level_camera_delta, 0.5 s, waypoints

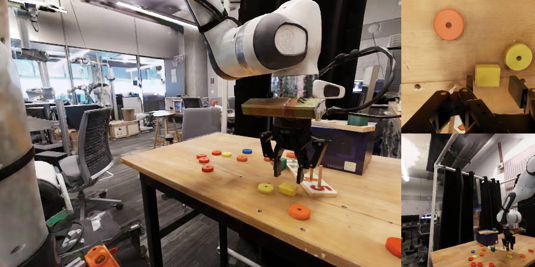R 192 188 418, 0 100 -1, -67 0 74, 44. Camera 231, -1 20 98, 100 3 0

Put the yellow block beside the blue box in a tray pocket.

R505522503500500500501
